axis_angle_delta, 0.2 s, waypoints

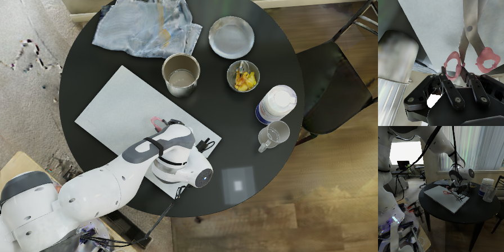R 574 -81 116, 19 72 -67, -98 7 -20, 39. Camera 455 -314 1327, 15 12 -98, 63 -78 0

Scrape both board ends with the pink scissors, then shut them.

position: 2.2 -0.2 -0.7; rotation: 0.13 -0.07 0.99 7.1; gripper: 0.0
